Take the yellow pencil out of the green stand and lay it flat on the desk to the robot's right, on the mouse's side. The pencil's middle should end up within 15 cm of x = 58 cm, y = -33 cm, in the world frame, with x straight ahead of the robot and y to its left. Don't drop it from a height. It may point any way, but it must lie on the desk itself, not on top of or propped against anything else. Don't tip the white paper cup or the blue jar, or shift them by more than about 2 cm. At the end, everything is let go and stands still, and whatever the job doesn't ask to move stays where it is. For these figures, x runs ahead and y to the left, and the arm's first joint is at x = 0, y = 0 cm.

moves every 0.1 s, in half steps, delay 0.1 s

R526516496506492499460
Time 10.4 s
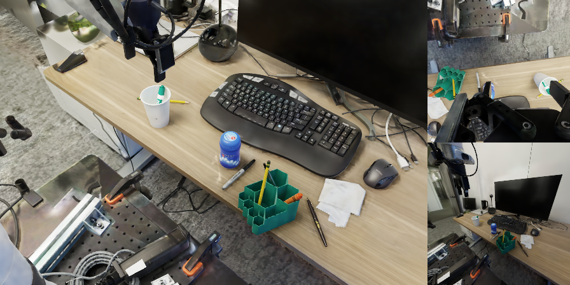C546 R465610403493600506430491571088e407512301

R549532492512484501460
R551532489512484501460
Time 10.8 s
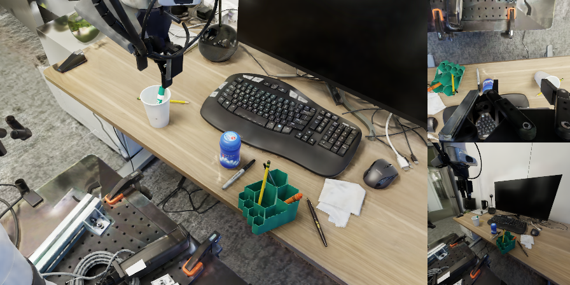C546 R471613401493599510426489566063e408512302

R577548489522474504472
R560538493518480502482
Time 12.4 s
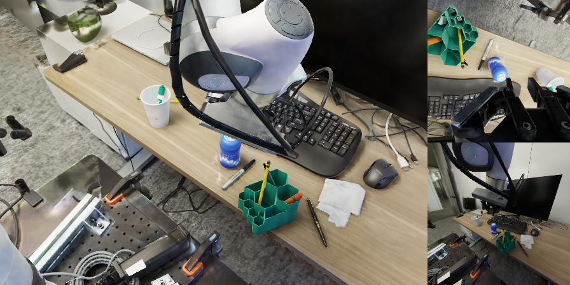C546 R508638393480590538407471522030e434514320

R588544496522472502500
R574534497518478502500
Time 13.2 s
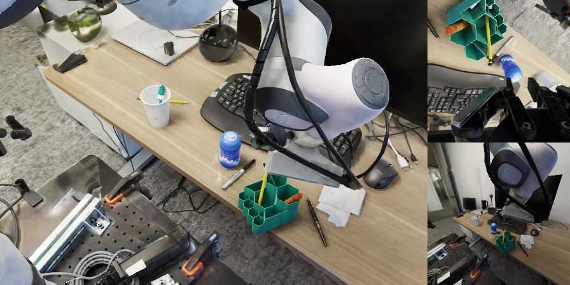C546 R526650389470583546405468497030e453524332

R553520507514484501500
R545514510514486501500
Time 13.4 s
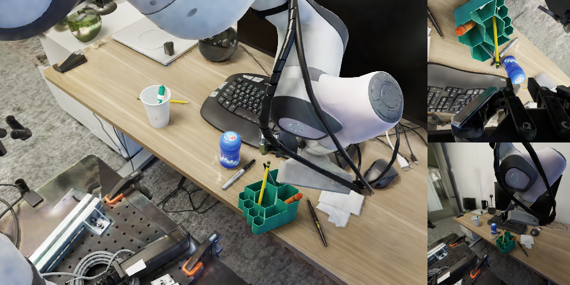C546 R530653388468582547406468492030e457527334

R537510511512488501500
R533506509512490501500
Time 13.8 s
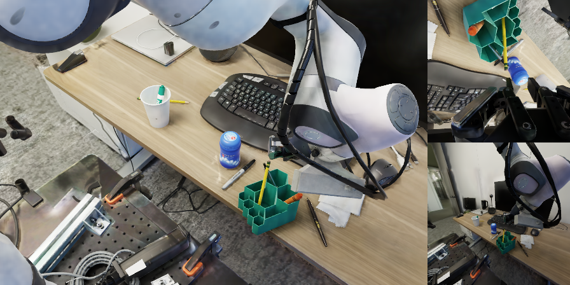C546 R534655388466581548406468486030e462531336

R529502507510492501500
R525502508510494501500
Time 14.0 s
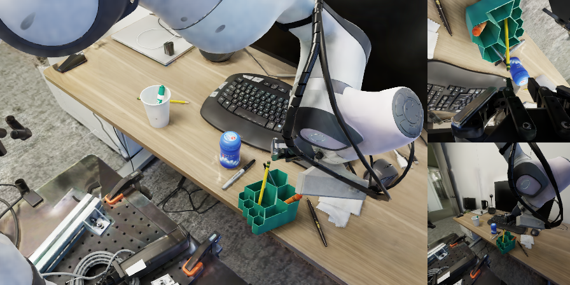C546 R535656388465580548406468485030e463532336

R521500508510496501500
R515496509508496501500
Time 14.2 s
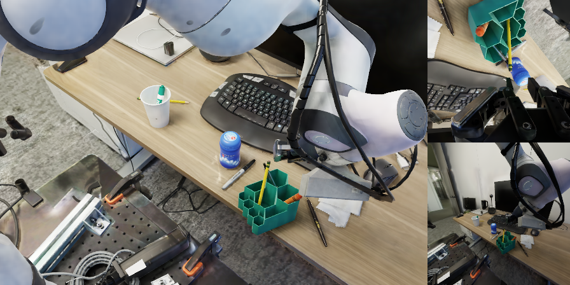C546 R536657388465580549406469484030e464533336

R513494509508496501500
R511490511506498501500
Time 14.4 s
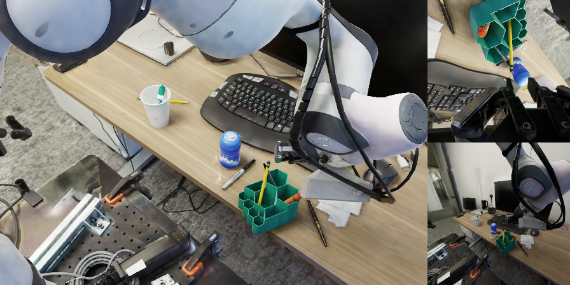C546 R537657388464580549407469483030e465534336

R511490509506498501500
R509492507
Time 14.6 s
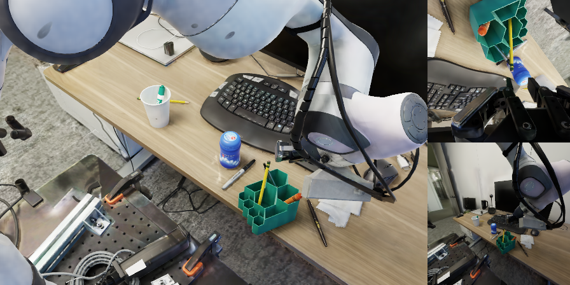C546 R537657388464579549407469482030e465534336

R506496503
R504500502
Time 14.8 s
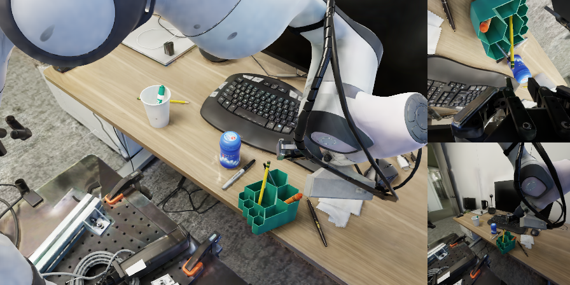C546 R538656389464578550407469482030e466534336

hold
hold
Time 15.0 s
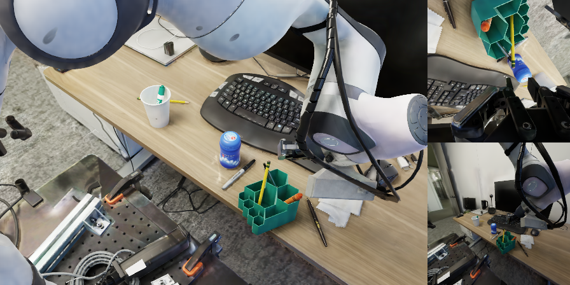C546 R538656389463578551407469481030e466535336

hold
hold
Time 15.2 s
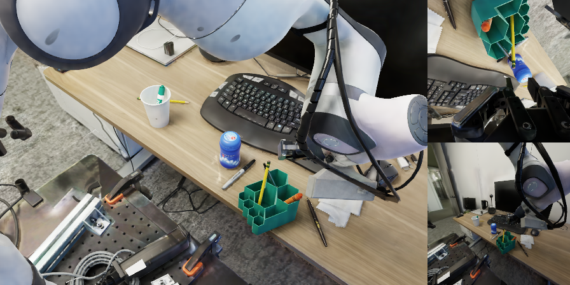C546 R538656389463578551407468481030e466535336

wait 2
R489522509
R480546520498502500500
R472564527
R472572527
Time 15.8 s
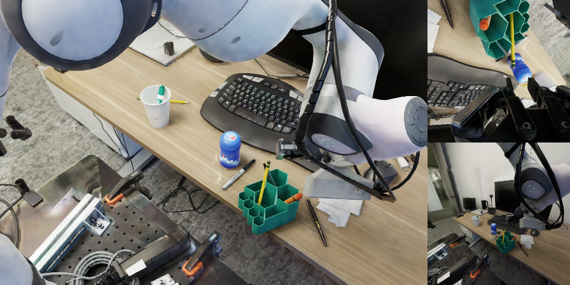C546 R537658391463577551407468481030e467536337

R474566522
R479554518496502496500
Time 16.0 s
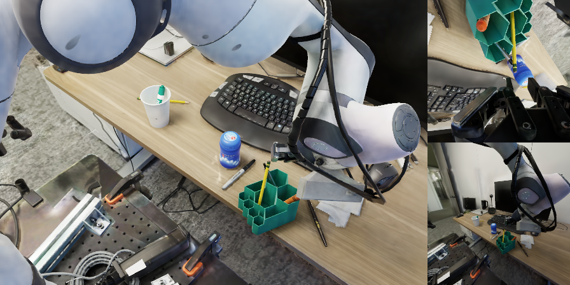C546 R535663393462577551408467481030e468538338

R483540512496502496500
R487532509496502496500
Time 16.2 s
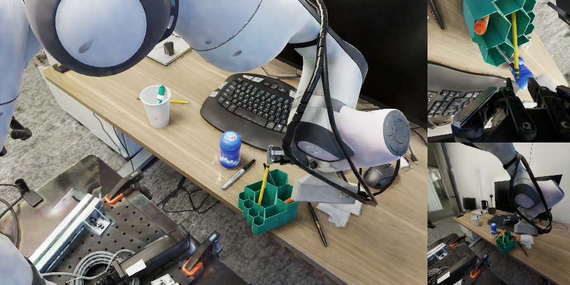C546 R533667395462577551408466481030e469539339

R489526507496502496500
R490524505495502494500
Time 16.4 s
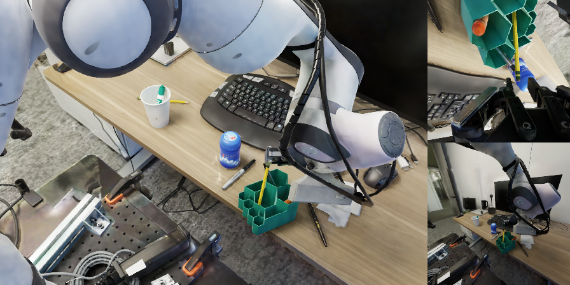C546 R533669396461577551408466482030e470540340

R490524505495502494500
R489524507495502494500
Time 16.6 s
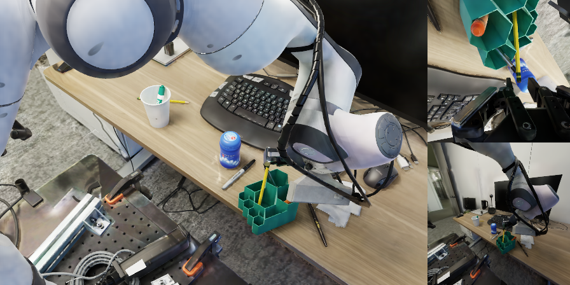C546 R532670397461577551408466482030e470541341

R486524505496502496500
R488520503496502496500
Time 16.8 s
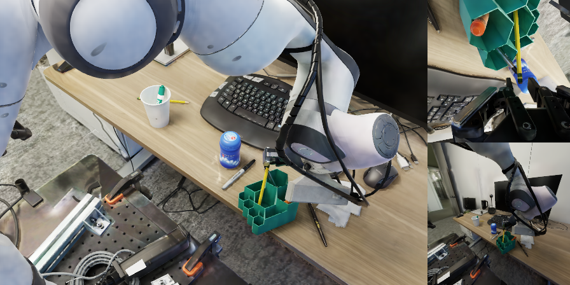C546 R532671398462577551408466482030e470541341

R492516499495502494500
R494512497495502494500
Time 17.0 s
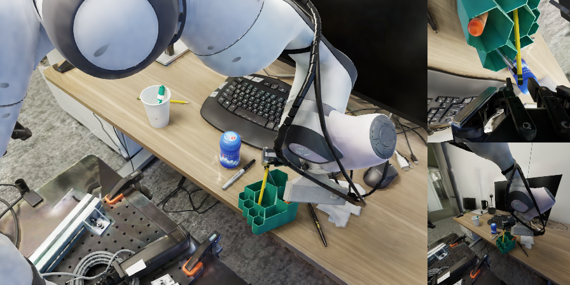C546 R531672398461577551408466482030e470541341

R496508496495500494500
R493508495495500494500
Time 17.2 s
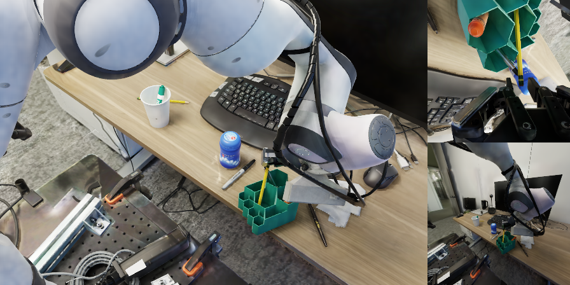C546 R531672398462577551408466482030e470542342

R493508495495500494500
R493506495
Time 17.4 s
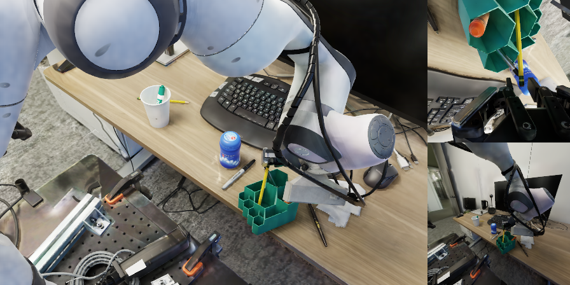C546 R531673398462577551407467482030e470542342

R494502497
R496496496
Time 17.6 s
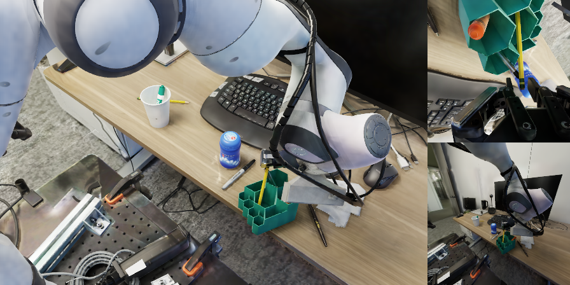C546 R531674398463578550407467483030e470542342

R500492496
R499490494
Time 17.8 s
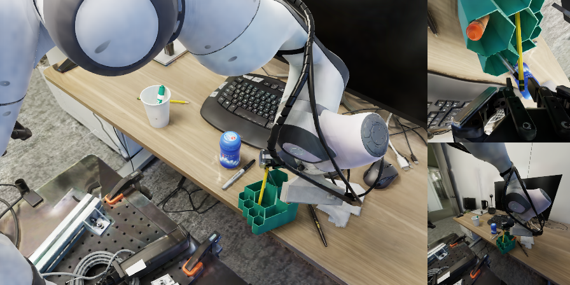C546 R530675398463579550407468483030e469541343

R500492496
R500494498
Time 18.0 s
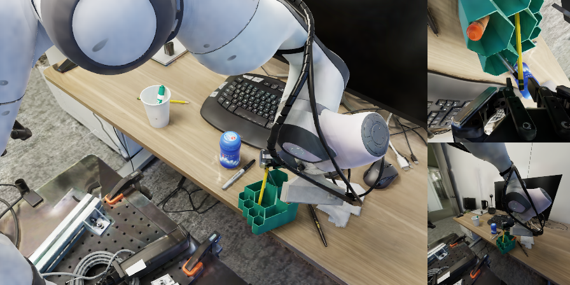C546 R531674398464579550407468483030e469541342

hold
hold
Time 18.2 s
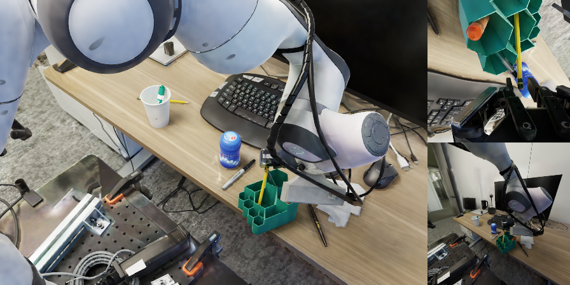C546 R531673398464579550407468483030e469541342

hold
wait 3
R500502500500500502470
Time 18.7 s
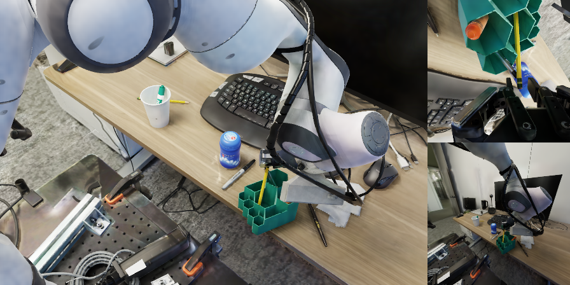C546 R531673398464579550407468483030e469540342

R500502500500500502470
R500502500500500502473
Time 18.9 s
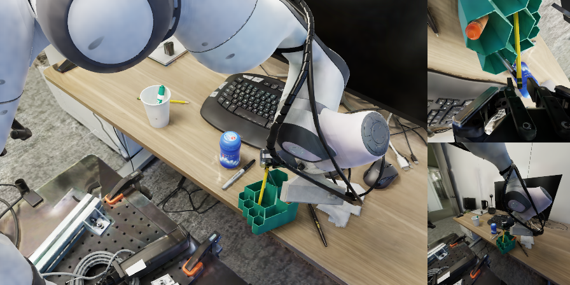C546 R531673398464579550407468483023e469540342

R500502500500500502483
R500502500500500502491
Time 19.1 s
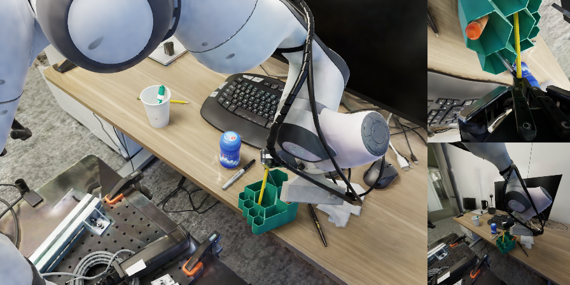C546 R531673398464579550407468483008e469540342

R500502500500500502494
R500502500500500502494
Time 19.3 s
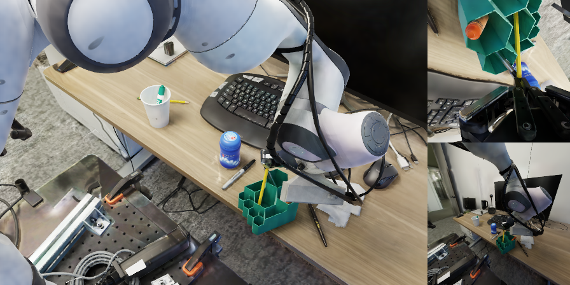C546 R530673398464579550407468483006e469540342

R500502500500500502494
hold
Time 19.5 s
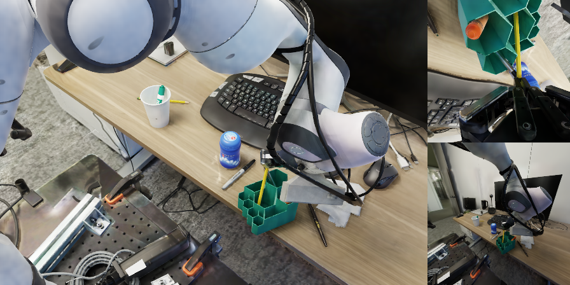C546 R530673398464579550407468483006e469540342

hold
R502502502
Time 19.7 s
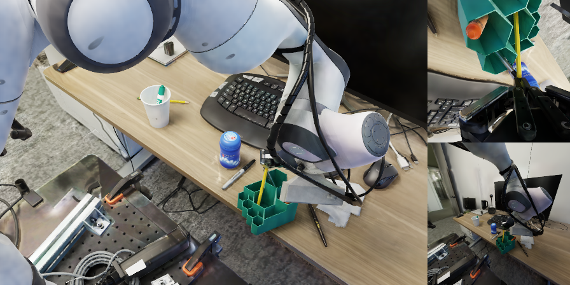C546 R530673398463578550407467483006e469540342

R504502502
R500494500
R498484498
R498460500
R498434502
R503400508
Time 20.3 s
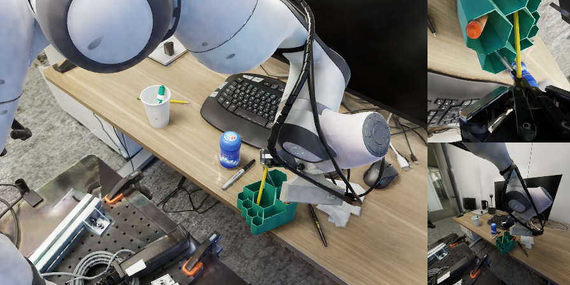C546 R530672398463578550407467483006e468540342

R503372512
R505360514
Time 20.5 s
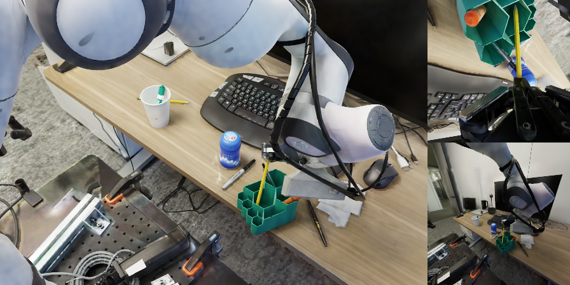C546 R531667399463577551407467483006e467538341

R503360514
R499400506
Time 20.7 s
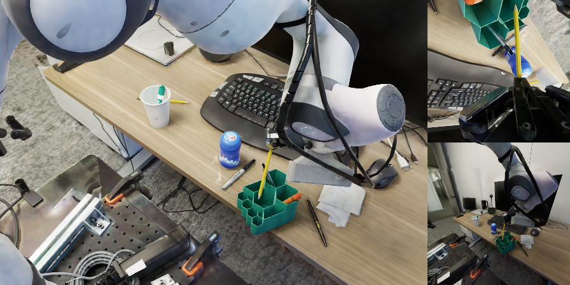C546 R532657400463577551407467483006e464534338

R494442501
R492478495
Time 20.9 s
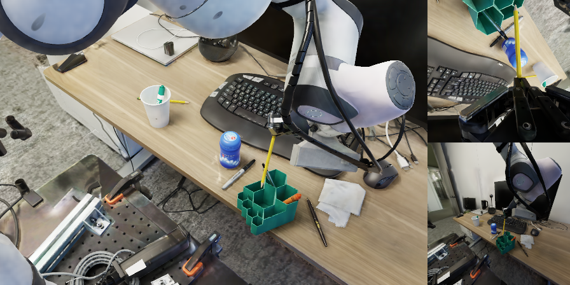C546 R533649402463577552407467483006e462531337

R491496493
R492500495
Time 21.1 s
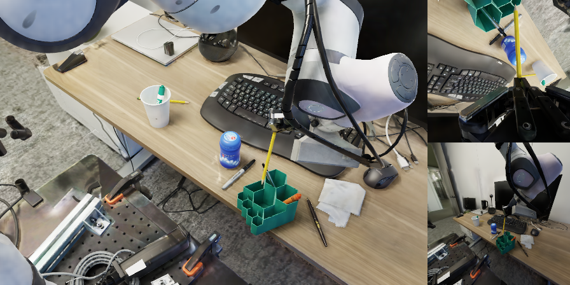C546 R532647401463578551407467483006e461531336

R494498497
R496496496
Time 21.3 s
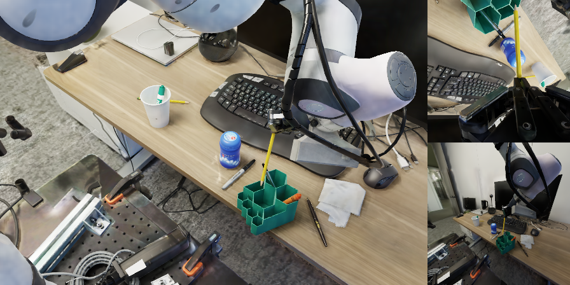C546 R532648401463578550407467483006e461531336

R498494498
R498494498
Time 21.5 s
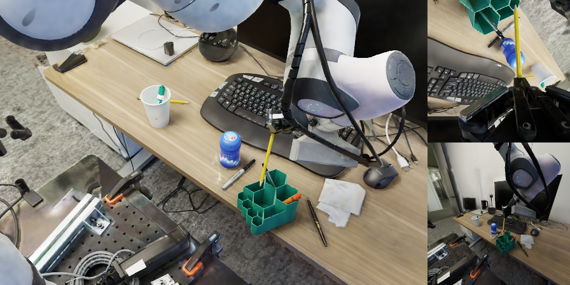C546 R532648401462578550407467483006e460530337

R500494498
hold
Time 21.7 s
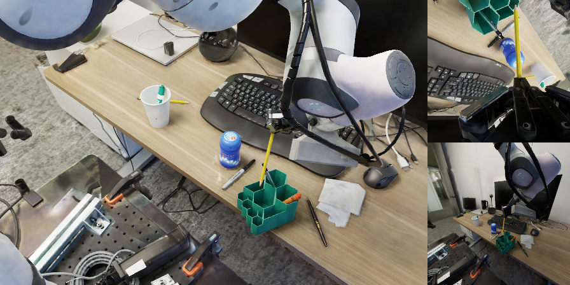C546 R531647401463578550407467483006e460530336

hold
hold
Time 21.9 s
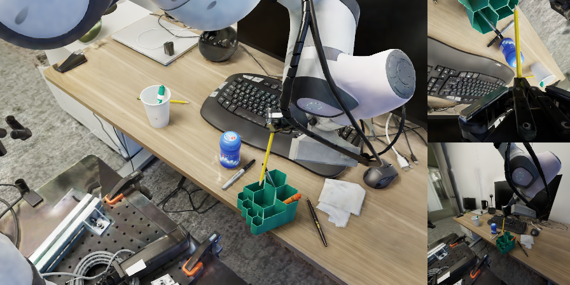C546 R531647401463578550407467483006e460530336

R502504502
R502504502
R502504502
R502502502
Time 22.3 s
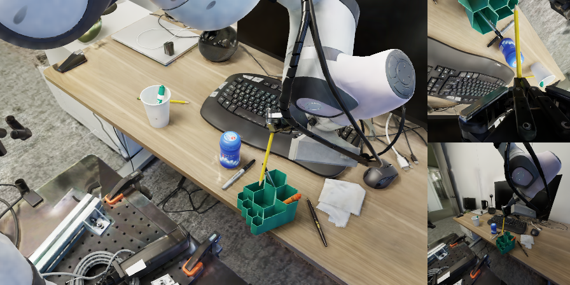C546 R531647401463578550407467483006e460530336

hold
hold
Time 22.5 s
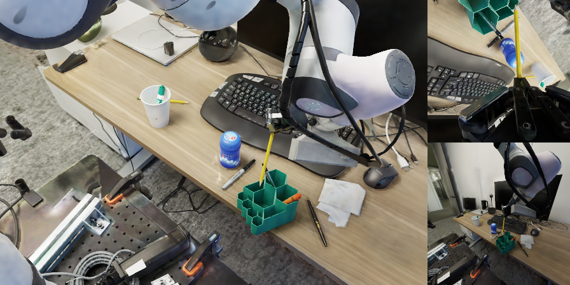C546 R531647401463578550407467483006e460530336

hold
R515500489495494494494
R530498473489490487494
R550496455482482481494
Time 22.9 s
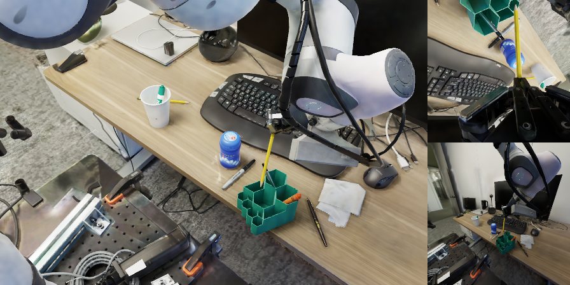C546 R532647400464580548407468483006e460530336

R567494444478478476494
R560492455482482481494
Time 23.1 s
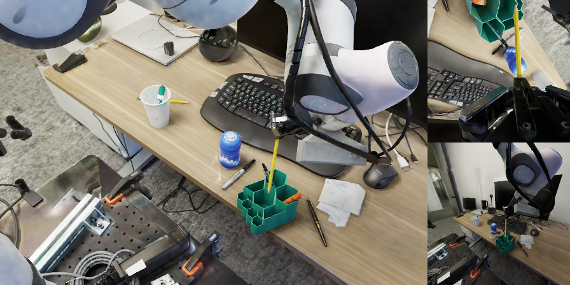C546 R535647396466584542406472480006e460530336

R564502452482480479494
R568512448480478480494
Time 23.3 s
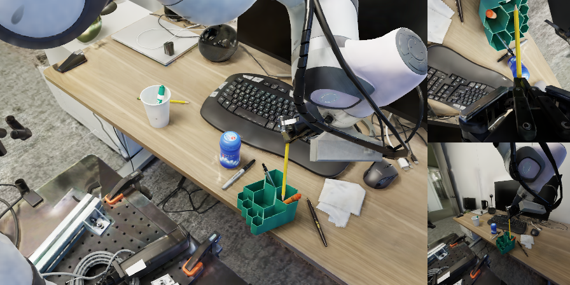C546 R539646392469588537406476477006e460530336

R564518452480478480494
R570528450480476480494
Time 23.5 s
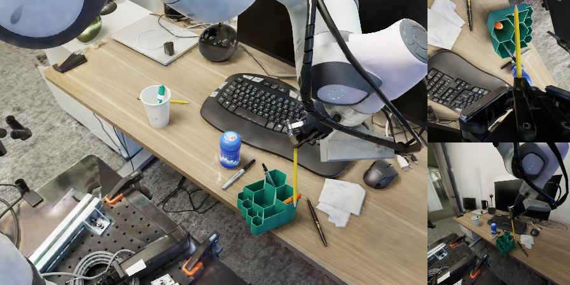C546 R543646387472591531406480474006e460530336

R573536445478474480494
R570538450480476482494
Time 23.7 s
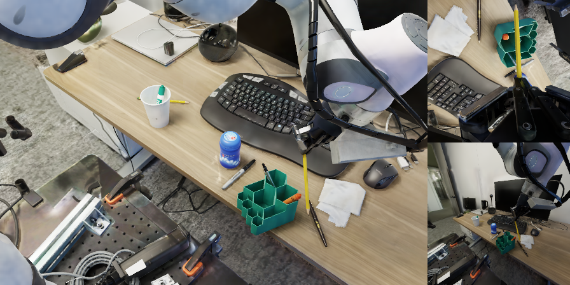C546 R547647383476594524406483471006e460530336

R572546447478476480494
R574550447478474478494
